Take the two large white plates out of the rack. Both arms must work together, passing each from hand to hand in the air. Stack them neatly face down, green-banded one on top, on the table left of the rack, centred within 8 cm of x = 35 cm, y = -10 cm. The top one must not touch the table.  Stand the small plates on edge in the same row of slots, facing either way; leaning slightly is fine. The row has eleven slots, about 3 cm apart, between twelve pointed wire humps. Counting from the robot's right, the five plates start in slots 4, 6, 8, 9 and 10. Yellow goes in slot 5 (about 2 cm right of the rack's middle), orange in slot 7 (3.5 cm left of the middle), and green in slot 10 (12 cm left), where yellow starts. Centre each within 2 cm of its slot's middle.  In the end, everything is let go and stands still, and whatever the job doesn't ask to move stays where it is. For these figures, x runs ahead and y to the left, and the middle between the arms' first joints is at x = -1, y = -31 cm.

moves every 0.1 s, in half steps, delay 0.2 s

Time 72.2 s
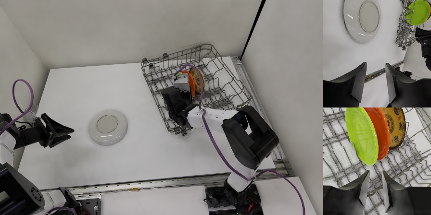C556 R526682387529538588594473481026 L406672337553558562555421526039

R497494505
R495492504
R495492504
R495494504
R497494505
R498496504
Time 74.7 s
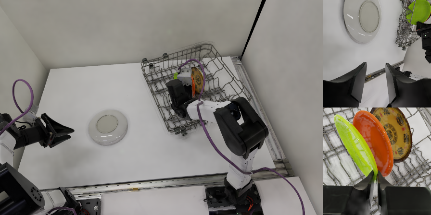C556 R529686399529538588595477479006 L406672337553558562555421526039

R495488494496494498495
R498472494496494498495
R502454496
R505428496501496502495
R506402498507496502495
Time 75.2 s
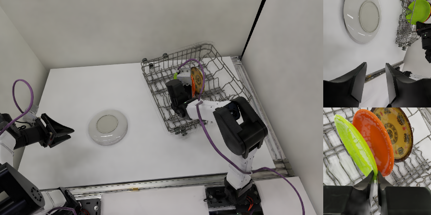C556 R529686399529539587595475479006 L406672337553558562555421526039

R506378498519496508495
R506368501528496513495
R495384494530498515495
R481404489530500515495
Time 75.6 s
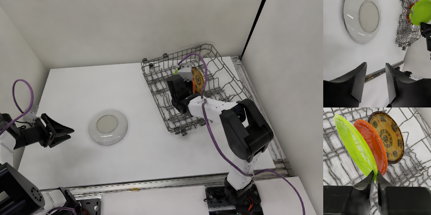C556 R529675398528537588595478479006 L406672337553558562555421527039

R465438485519500511495
R456458484509500508495
R462466487503502507495
R477470493502504506495
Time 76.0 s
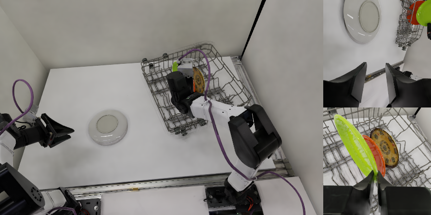C556 R524668396526532591596482479006 L406672337553558562555421526039

R486486496497504503495
R489504493490504498495
R488510494486502496495
R485510494486500496495
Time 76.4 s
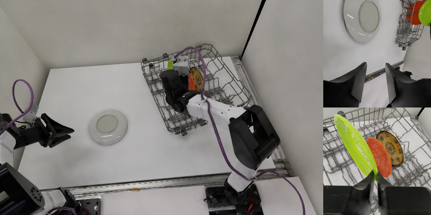C556 R521664396526532591596485478006 L406672337553558562555421527039

R489506493489500496495
R491508492489500496495
R489508493487500497495
R491504495492500499495
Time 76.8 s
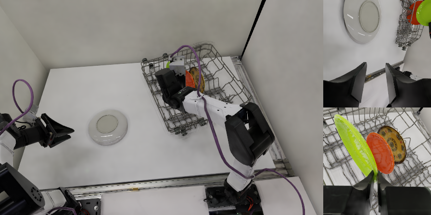C556 R519666395527537589596481479006 L406672337553558562555421527039

R495500497
R496498495
R497496497
R494494499
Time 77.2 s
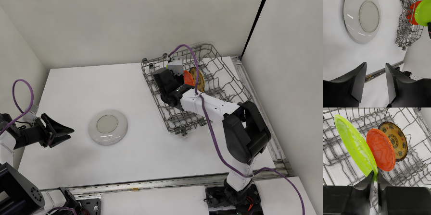C556 R518668395528541587595478480006 L406672337553558562555421527039

R496492501
R496492501
R497492503
R498494501
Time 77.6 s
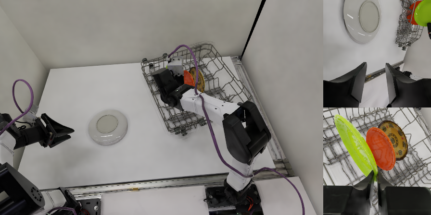C556 R518668394528541587595478480006 L406672337553558562555421527039

R497496500
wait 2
R497504500500502500495
R496510501
R492524499499508498495
R490540500497512497495
